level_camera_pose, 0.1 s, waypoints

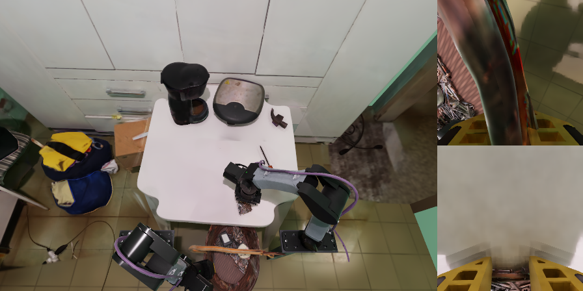R 124 959 280, 3 100 -4, 97 -4 -26, 25. L -29 1050 25, 44 89 11, -87 46 -18, 13. Camera 972, 1 87 49, 100 -1 0
R531740320503600496597496474025 L493763256544589511413546482013

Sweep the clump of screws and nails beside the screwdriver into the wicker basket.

R524740304500600498594499465024 L493763256545589512413546482000
